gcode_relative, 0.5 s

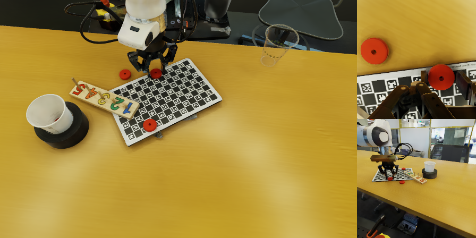R 468 34 24, 1 0 -100, -35 94 0, 42. Camera 894 95 543, -44 1 -90, 1 100 1

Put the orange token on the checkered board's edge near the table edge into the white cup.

G91 G1 X-1.5 Y-0.2 Z0.3 A0.3 B0.3 C-0.1 S0.0
